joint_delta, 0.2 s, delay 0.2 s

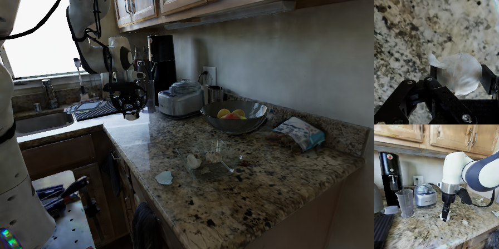R joints 24 28 23 -114 -18 142 10, 424 444 69, 1 1 -100, -74 67 0, 59. Camera 123 -492 386, 51 78 -37, 82 -56 -5

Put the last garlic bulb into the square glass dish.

R336308533300616520179460
